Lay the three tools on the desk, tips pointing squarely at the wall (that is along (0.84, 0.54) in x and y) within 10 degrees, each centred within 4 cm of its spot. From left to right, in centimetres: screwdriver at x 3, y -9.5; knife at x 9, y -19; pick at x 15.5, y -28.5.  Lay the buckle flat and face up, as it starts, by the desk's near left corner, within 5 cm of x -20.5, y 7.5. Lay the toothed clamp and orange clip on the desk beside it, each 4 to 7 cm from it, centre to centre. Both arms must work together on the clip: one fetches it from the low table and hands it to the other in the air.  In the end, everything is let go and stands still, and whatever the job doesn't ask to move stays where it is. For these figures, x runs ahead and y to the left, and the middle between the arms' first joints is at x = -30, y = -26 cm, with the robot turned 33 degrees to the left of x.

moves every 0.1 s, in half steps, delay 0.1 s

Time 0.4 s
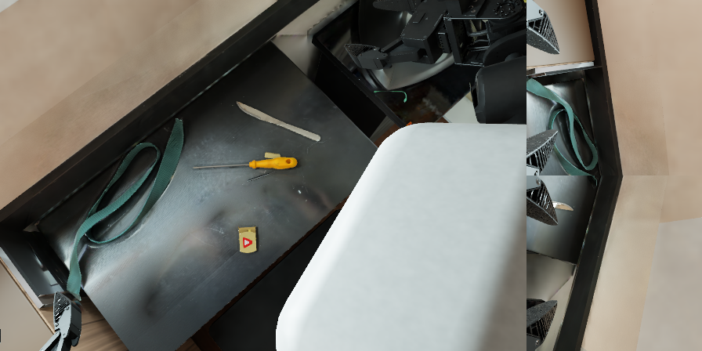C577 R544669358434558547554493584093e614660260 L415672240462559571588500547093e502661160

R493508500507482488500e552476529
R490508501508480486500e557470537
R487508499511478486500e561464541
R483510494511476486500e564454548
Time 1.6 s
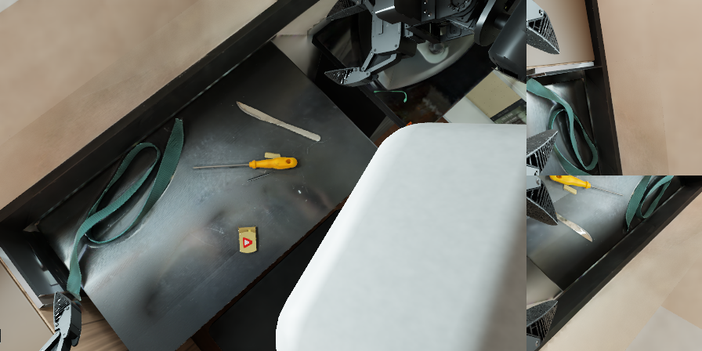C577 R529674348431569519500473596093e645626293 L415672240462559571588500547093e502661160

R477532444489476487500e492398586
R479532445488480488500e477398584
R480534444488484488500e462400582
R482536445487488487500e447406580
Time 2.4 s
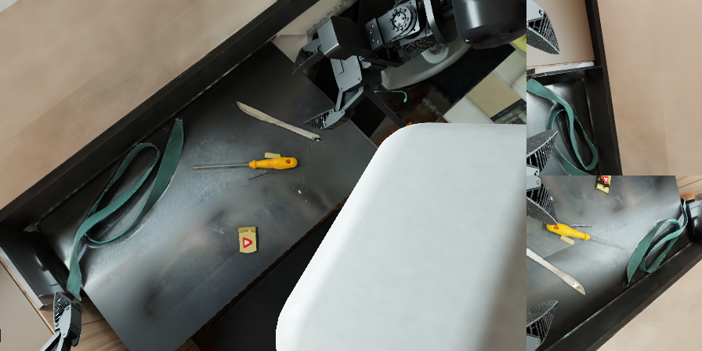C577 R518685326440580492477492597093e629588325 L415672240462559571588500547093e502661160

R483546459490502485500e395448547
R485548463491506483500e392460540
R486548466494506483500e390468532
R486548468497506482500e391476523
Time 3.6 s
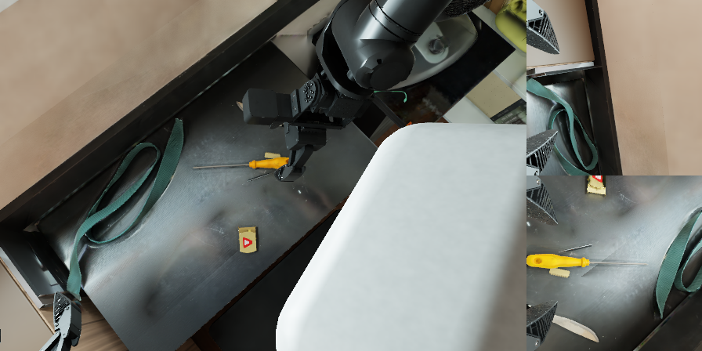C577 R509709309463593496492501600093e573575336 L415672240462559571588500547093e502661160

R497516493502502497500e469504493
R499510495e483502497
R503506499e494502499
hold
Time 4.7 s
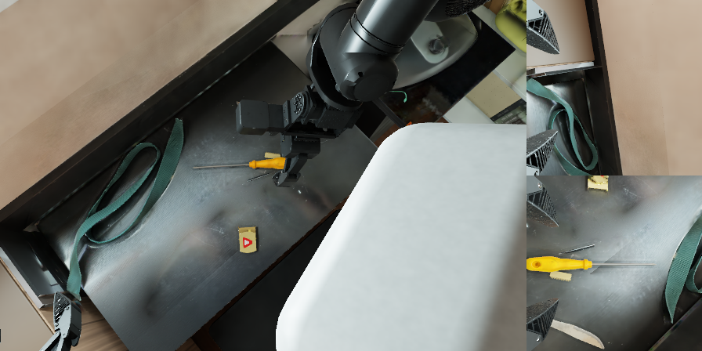C577 R508713308468595499495500600080e564576334 L415672240462559571588500547093e502661160

R479522499500500488460
R477522500501500487473
R479524497501498487483
R478526498501498491493
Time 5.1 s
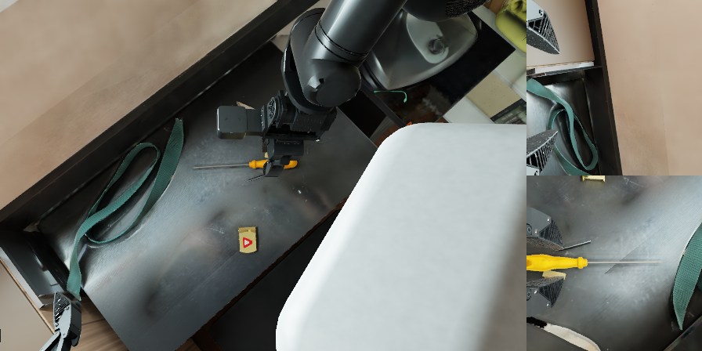C577 R505718309478598499495500600033e555578331 L415672240462559571588500547093e502661160

R485530498500500493500e481536496
R494530499e498538503
R493526496
R499516497
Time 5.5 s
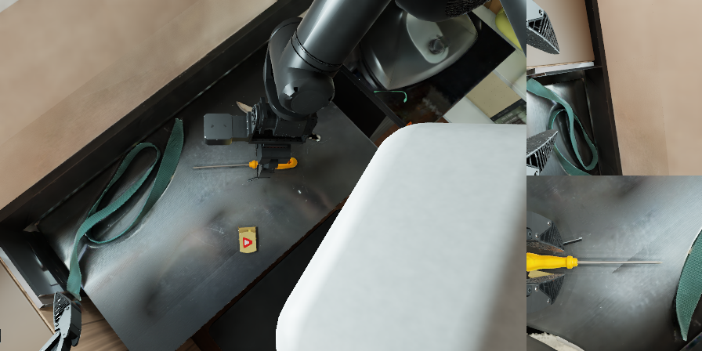C577 R503723309482598500495500600029e551584330 L415672240462559571588500547093e502661160

R498506499
R496500500500500500481e510510506
R497500498500500500481e510510506
R495498497499500502486
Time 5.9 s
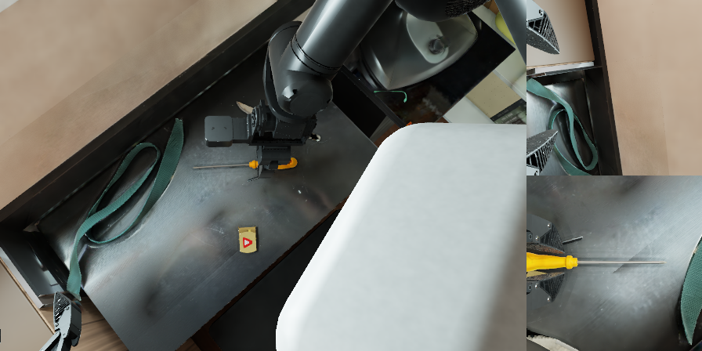C577 R503725309483599500495499600021e551586330 L415672240462559571588500547093e502661160

R498498499499500502493
R502500501500500500493
R502500501500500500493
R500482500
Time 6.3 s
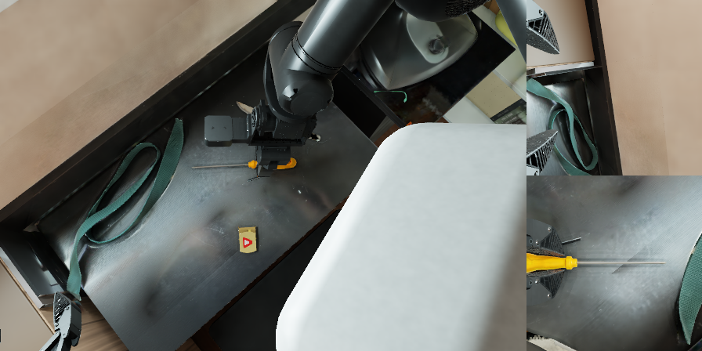C577 R503725309482598499495500600018e552586331 L415672240462559571588500547093e502661160

R498464499
R495442501
R495432501
R493456503
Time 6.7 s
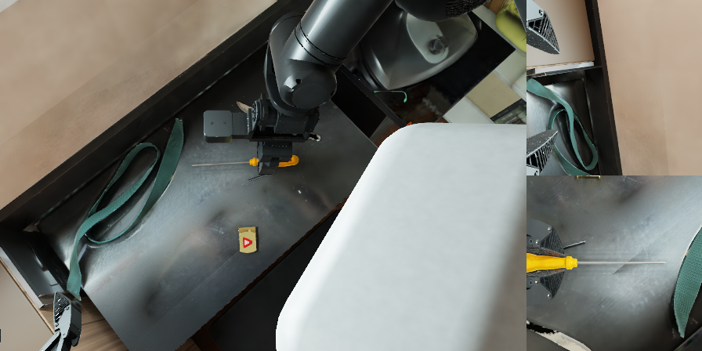C577 R504717308483599499495500600018e554581331 L415672240462559571588500547093e502661160

R495484501
hold
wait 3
R496498491500514500490
R492498481500528500490
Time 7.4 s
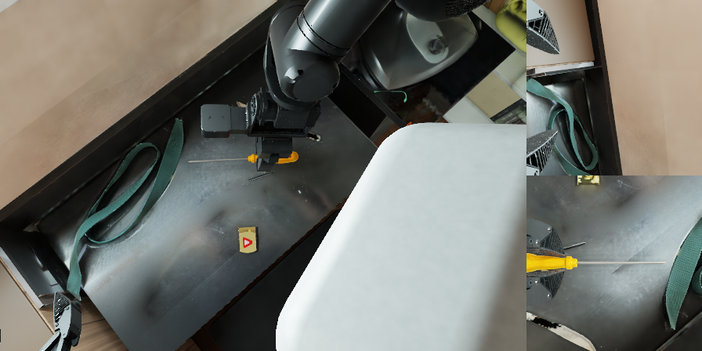C577 R503714309482598500497499600018e555578331 L415672240462559571588500547093e502661160

R491500472498534499490
R491502472498534499490
R490502471497534501490
R492502470497536501490
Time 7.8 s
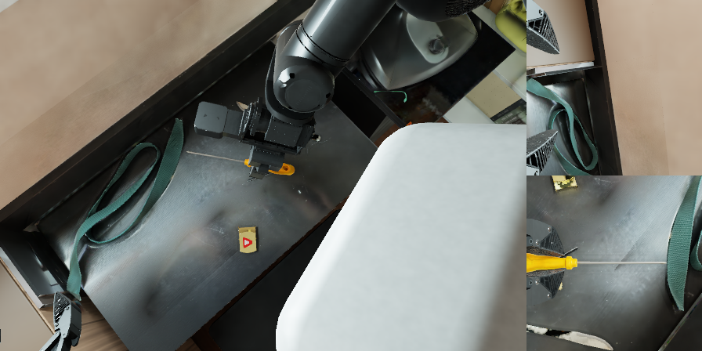C577 R501713305483598505521499598018e555581332 L415672240462559571588500547093e502661160

R492502470498536499490
R493500468498536499490
R492500467499534502490
R493502468497534501490
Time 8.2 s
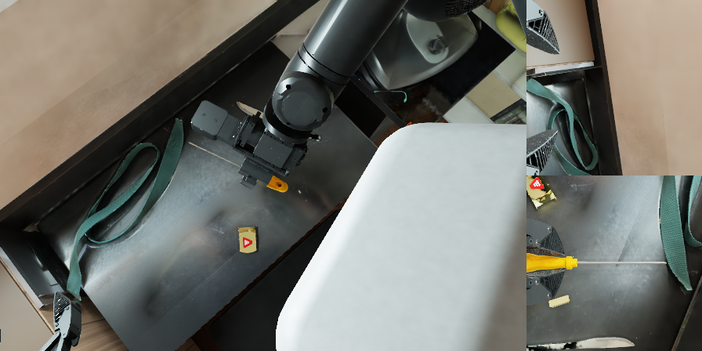C577 R499713300485598509547499588018e555586332 L415672240462559571588500547093e502661160

R493504468498536499490
R492504470498536499490
R495520466497530501490
R495534469497528501490
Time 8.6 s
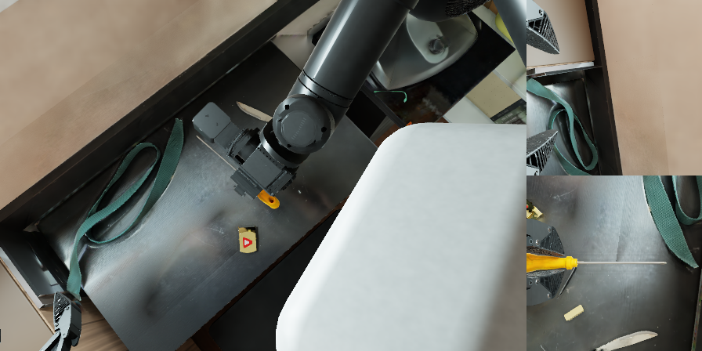C577 R497714296487598513568499573018e554593332 L415672240462559571588500547093e502661160

R500548477498516499490
R500552488e495552490
R499540497e503540495
R504526498
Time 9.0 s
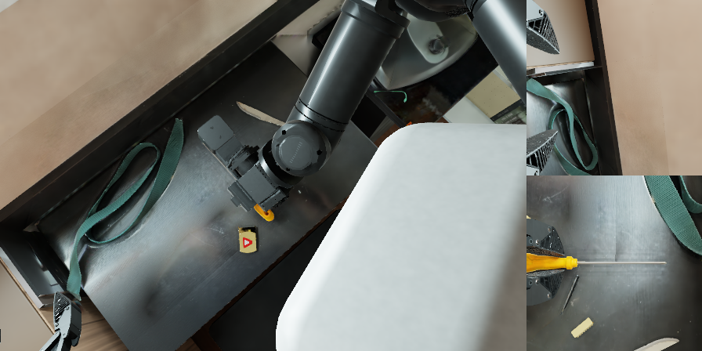C577 R497722293488598514575500567018e552602330 L415672240462559571588500547093e502661160

R498512499500500500514
R497506501500500500512
R498500499500500500510
hold
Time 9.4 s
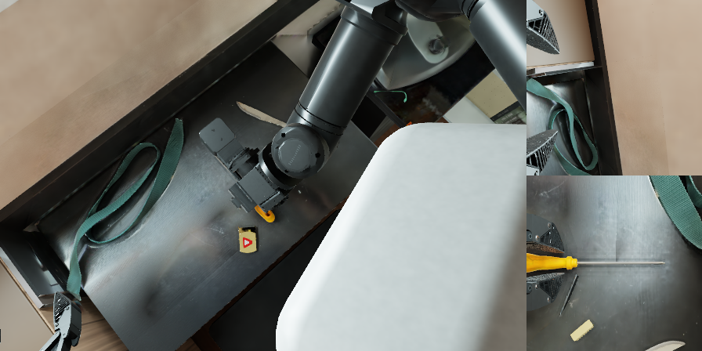C577 R497724293489598514575499566027e553604330 L415672240462559571588500547093e502661160

R499482497
R499466497e517488510
R495452501499500502490e520480514
R496448500499500502490
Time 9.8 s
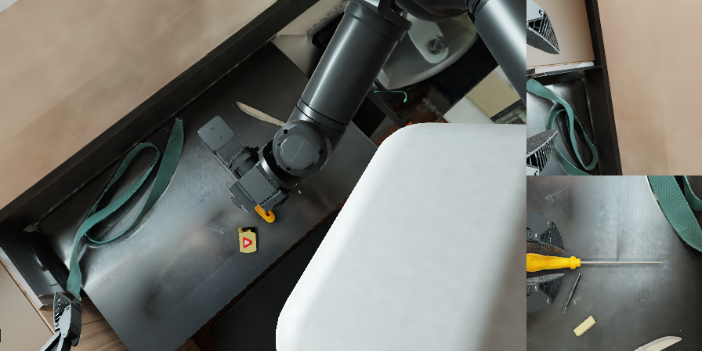C577 R497721293489598514575499566029e554604330 L415672240462559571588500547093e502661160

R496464500499500502493
R496486500
hold
hold
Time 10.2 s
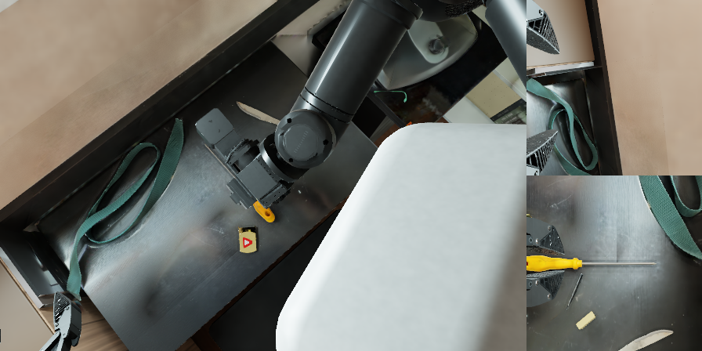C577 R497715293488598513575500566020e556600332 L415672240462559571588500547093e502661160

hold
R507500509503512502500
R512500519507526504500
R522502518507530504508
R526504515507532504508
R526506515508532502510
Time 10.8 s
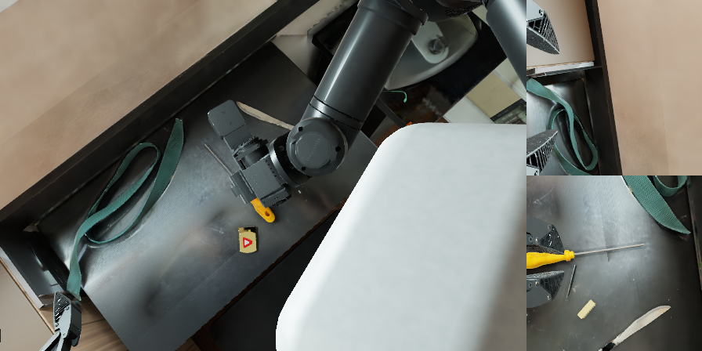C577 R498714297487597521586500551023e558603332 L415672240462559571588500547093e502661160

R526506515508532502506
R523504516508532502508
R524506514508532502506
R524506514509532501508
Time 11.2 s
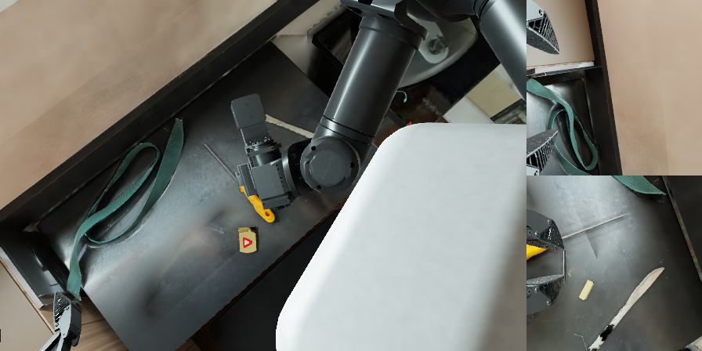C577 R502714303491595530596500528033e558608331 L415672240462559571588500547093e502661160

R525506513507532500506
R520504514507528500508
R517504515507524500506
R512504512507520500500
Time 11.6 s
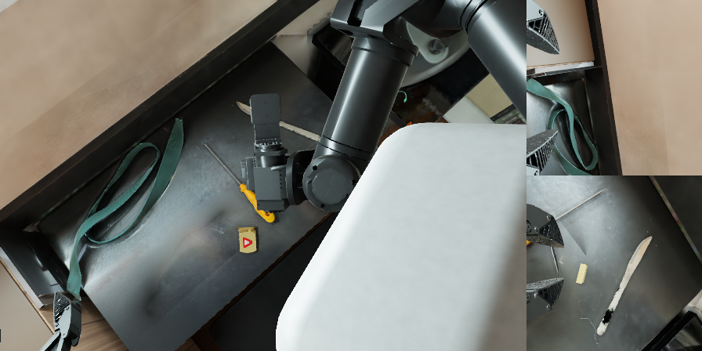C577 R506714306497593536600500508040e556612329 L415672240462559571588500547093e502661160

R509506505503512499500
R505504503503508499505
R508502507504512500505e482500491
R508502507504512500500
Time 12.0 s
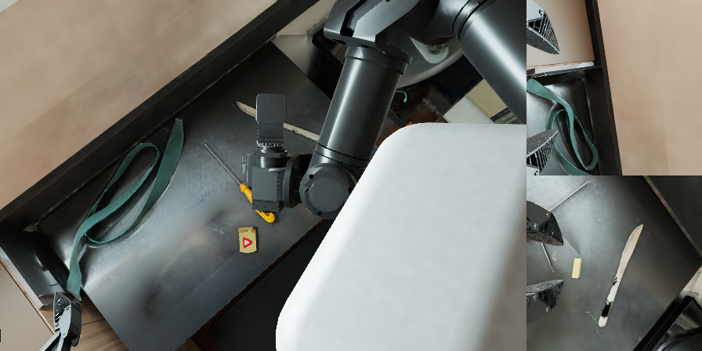C577 R508714308501592539600500497045e554614327 L415672240462559571588500547093e502661160

R507500509505512499500
R507500511504514498500
R505502503503508499500
hold
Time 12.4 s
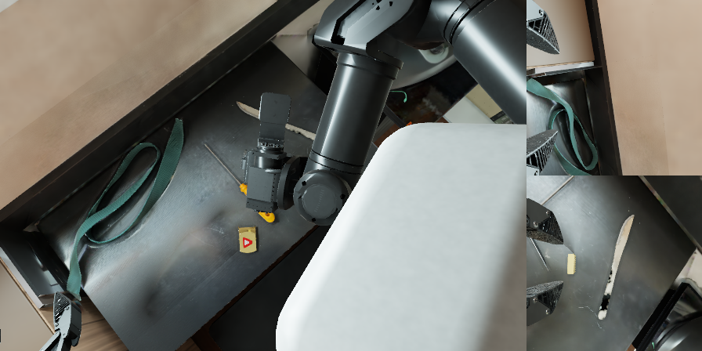C577 R509714310505591542599500487048e551614325 L415672240462559571588500547093e502661160

R502504497
R503504499
R503502499
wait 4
R501512505
R503522514
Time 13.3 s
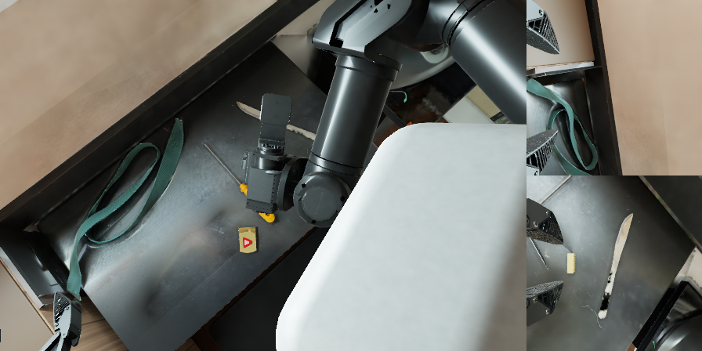C577 R510714310506590542599500487048e551615325 L415672240462559571588500547093e502661160

R504536524500504500500
R506544529
R505542519
R502536508
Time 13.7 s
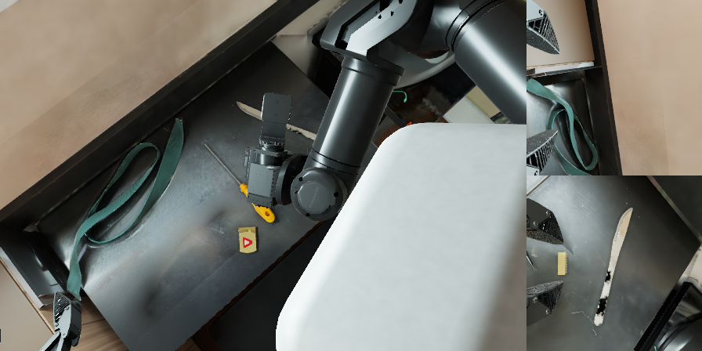C577 R510722314506590542599500486048e554619325 L415672240462559571588500547093e502661160

R500522500
R498510499
R496502500500500500474
R496500500500500500474
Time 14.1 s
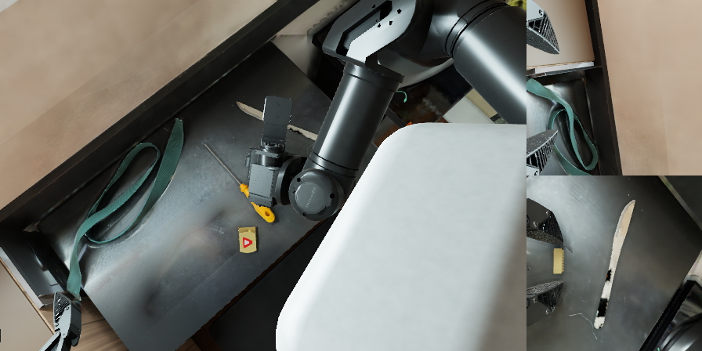C577 R511726315507590542599500485048e555622324 L415672240462559571588500547093e502661160

R497498501500500500479
R503500499498500499492
R503500499498500499493
R502500501500500500493
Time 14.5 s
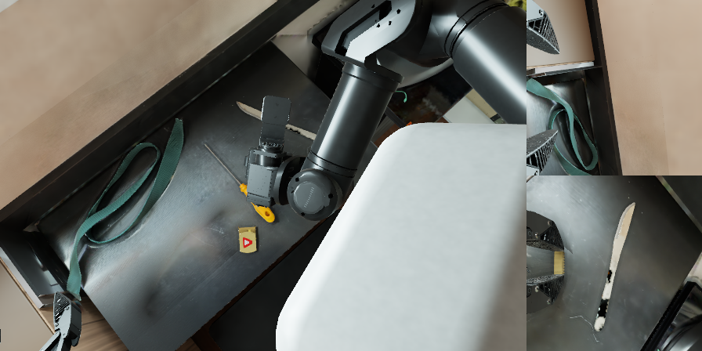C577 R510725315506590542599500485030e554622324 L415672240462559571588500547093e502661160

hold
R503484499
R503468499
R495450504
R492440505
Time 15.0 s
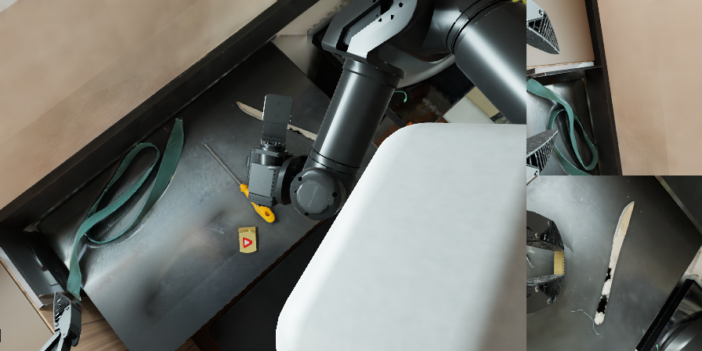C577 R511722314507591542599499485030e554619325 L415672240462559571588500547093e502661160

R492460505
R492484505
R498498503
R498498503
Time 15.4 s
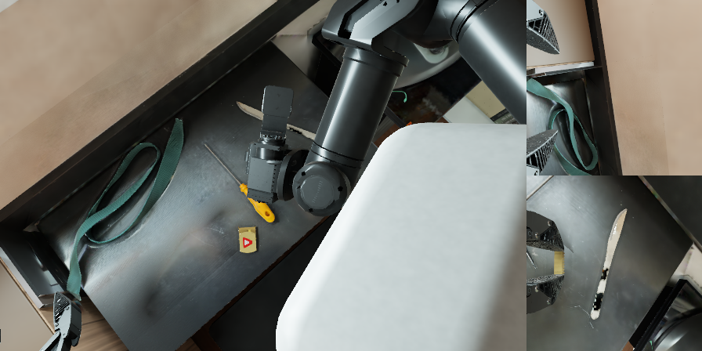C577 R511716314507591542599500485030e553615327 L415672240462559571588500547093e502661160

R498498503
R496498502
R496498502
R496498502
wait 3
R489498487502486501490
R480498472503470499490
R478500459504462498490
R477500461505462499490
R477502461505460499490
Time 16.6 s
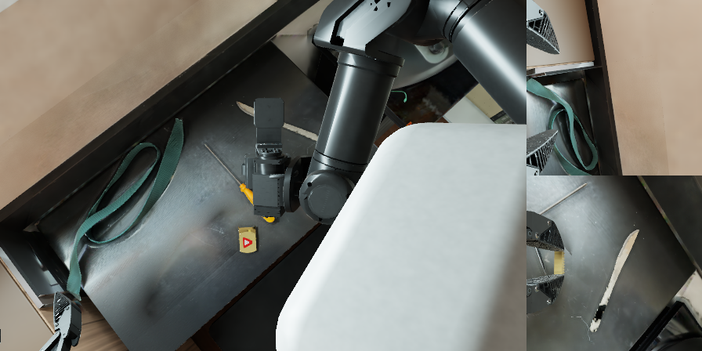C577 R507715310499590544600500501030e550613326 L415672240462559571588500547093e502661160

R477502461504460500490
R479500462506460501490
R480500460506460501490
R480502460504460500490e488498493
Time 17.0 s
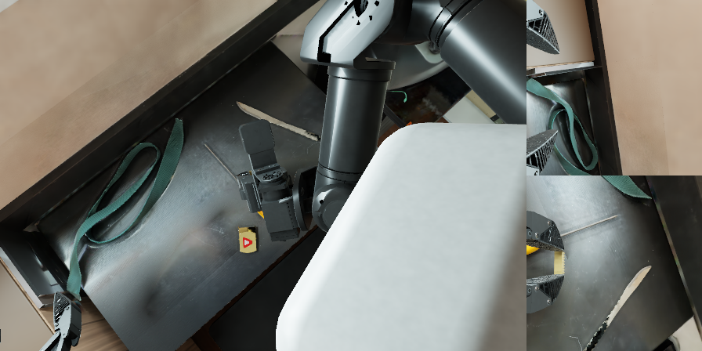C577 R501715302484588546595501532030e544610323 L415672240462559571588500547093e502661160

R479502462504462500490e497502498
R482502464504464500490
R482504464506462501490
R478500463505460503490
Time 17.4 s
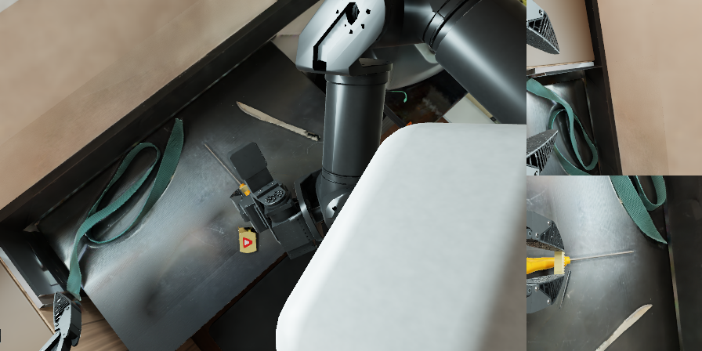C577 R496715294470586542582501557030e542609321 L415672240462559571588500547093e502661160

R480502463504462500490e510504506
R479500462503462502490e519510511
R477502465502466504490
R478502463502464504490
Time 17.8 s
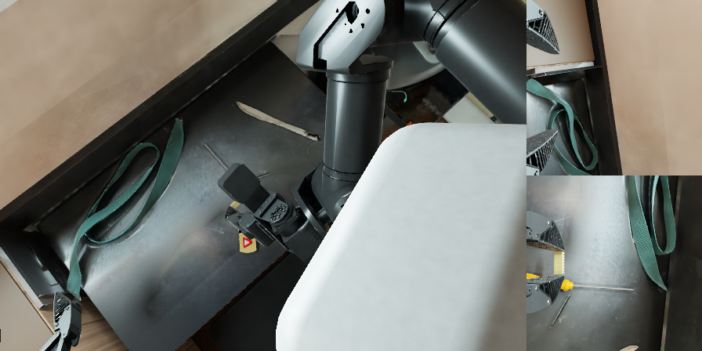C577 R491715285457584534563500578030e542608322 L415672240462559571588500547093e502661160

R477500465504462505490e508498507
R477500465504462505490e516502512
R477502465502464504490
R476500462502462504490
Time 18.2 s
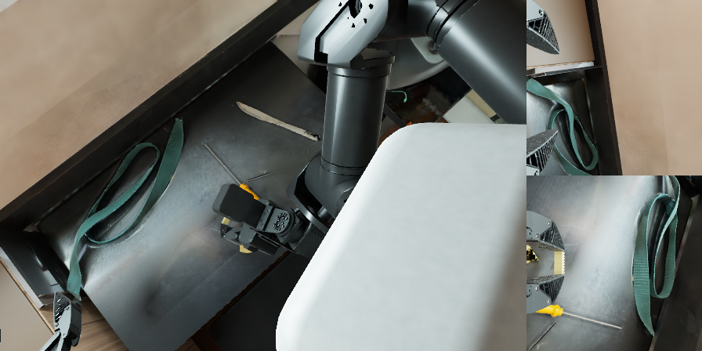C577 R486715278448582524542500591030e542607322 L415672240462559571588500547093e502661160

R474498466503462507490e508496507
R476500467501462505490e516504512
R474502466500466504490
R473498463501464505490
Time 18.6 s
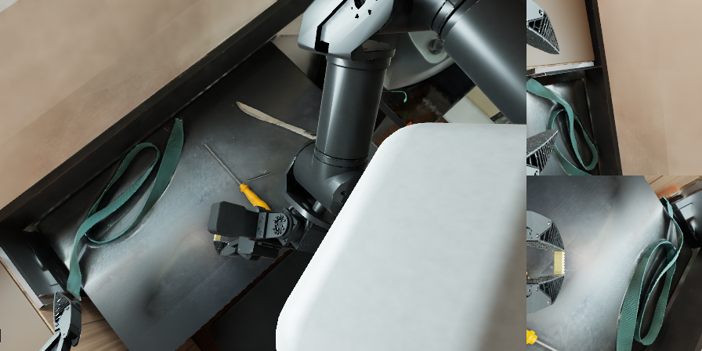C577 R482715270440580508514500599030e543605324 L415672240462559571588500547093e502661160

R473498463501462505490e505498503
R477502465501462505490e514504508
R471498466499466506490
R474500461500464504490
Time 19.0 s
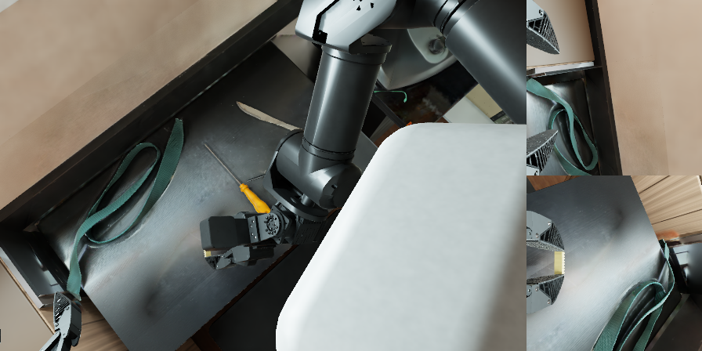C577 R476715261437577489483500599030e543604324 L415672240462559571588500547093e502661160

R473498463500462504490e498502499
R476510467500464504490e507520500
R472518469497468505490
R486538477498480503490
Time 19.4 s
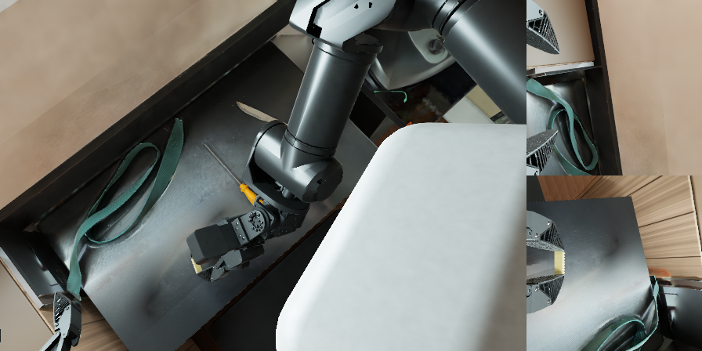C577 R471716253440575472457500590030e543605323 L415672240462559571588500547093e502661160

R493552491502494501490e512558491
R508550495e524558498
R501526494
R498510496497500501517
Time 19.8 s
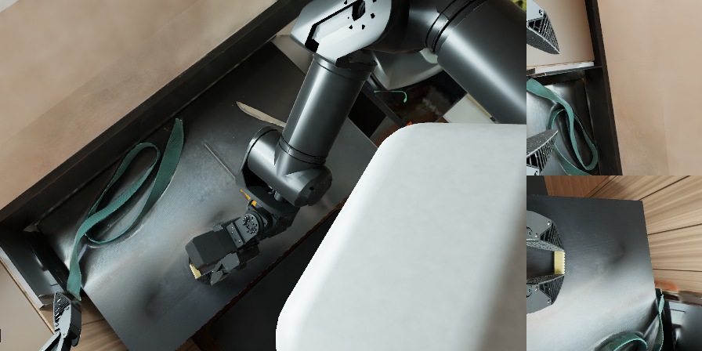C577 R470724251441575469452499588030e544613322 L415672240462559571588500547093e502661160

R499506497498500499517
R501502498498500499514e524520507
R502498497500500500506e527524509
R500480496
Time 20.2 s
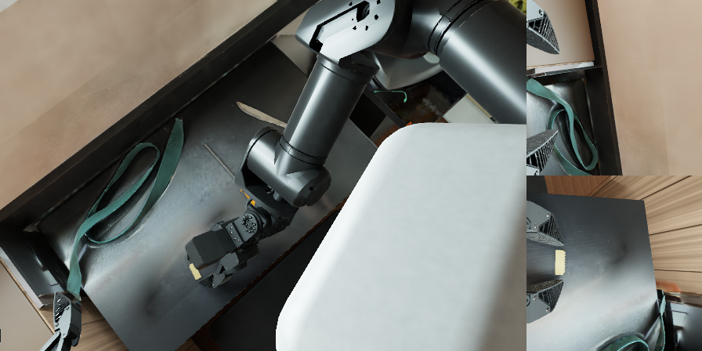C577 R470725252441575468452499587045e546615322 L415672240462559571588500547093e502661160

R501464491
R499444497498500499481
R497430501500500500481e516466524
R496430500501500503485e520470521
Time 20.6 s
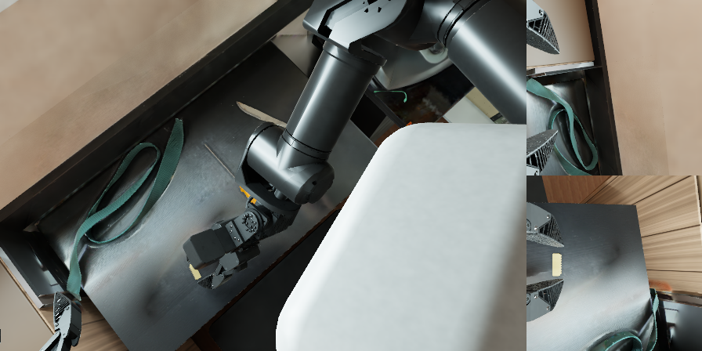C577 R470717251442575468452500588037e548612325 L415672240462559571588500547093e502661160

R495436497499500502495
R499464497
R497484498
R503500499
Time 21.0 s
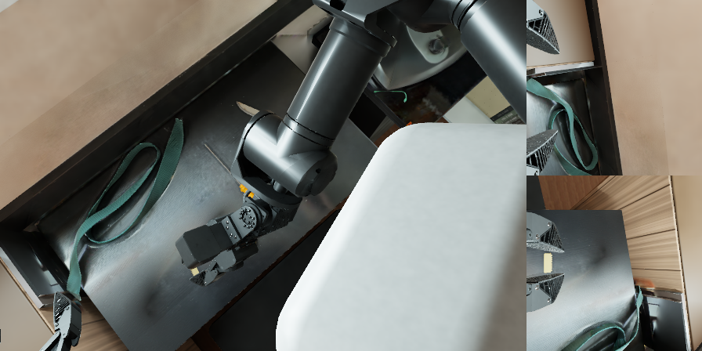C577 R469707251441574468452500588028e550607328 L415672240462559571588500547093e502661160

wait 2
R504506516501504498500e507498504
R513520568504516489500e520490514
R530536637511532478500e538478525
R549542695515546472500e557466534
